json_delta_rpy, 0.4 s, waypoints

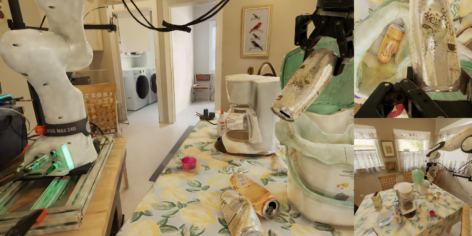R 619 -242 361, 13 32 -94, -38 89 26, 59. Camera 260 -633 383, 12 96 -27, 99 -14 -4

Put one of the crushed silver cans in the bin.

{"arm": {"position": {"x": 80.3, "y": -4.7, "z": -30.1}, "rotation": {"roll": 5.4, "pitch": -4.5, "yaw": 8.1}}}
